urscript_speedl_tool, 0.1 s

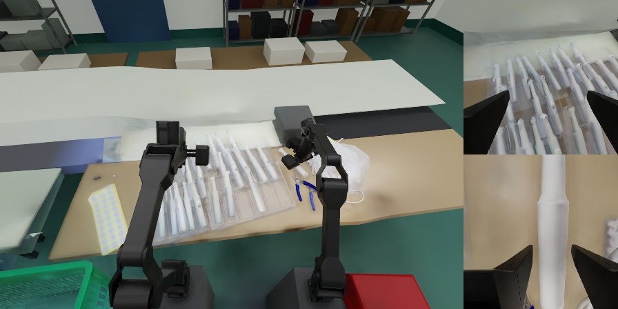R 313 816 622, -8 99 11, 86 1 52, 42. L -157 557 475, 1 65 76, 100 2 -3, 86. Camera 843, 1 77 64, 100 -1 0

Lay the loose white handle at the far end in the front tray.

speedl(in_tool([-0.003, -0.001, 0.009, 0.00, 0.00, 0.00]), a=5) # right
rq_move(124) # right
speedl(in_tool([0.000, 0.000, 0.000, 0.00, 0.00, 0.00]), a=5) # left
rq_move(0) # left
